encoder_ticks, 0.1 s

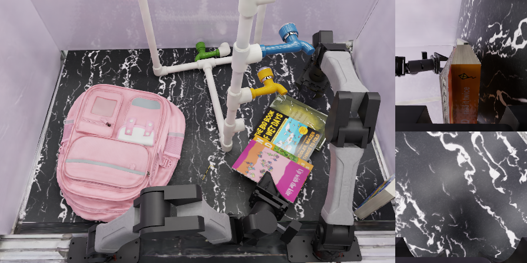R joints -4 138 122 -55 8 31, 512 -342 36, 32 -16 -93, -58 -81 -6, 49. L joints -86 130 62 52 -50 77, 191 -159 59, 81 -56 -18, -15 11 -98, 30. Camera -175 17 953, 51 2 -86, 0 -100 -3
2002,3613,3434,1423,2140,2397,49,1069,3524,2748,2636,1482,2928,30

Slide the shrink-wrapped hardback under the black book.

1991,3620,3422,1375,2139,2379,49,1069,3542,2752,2638,1482,2929,0
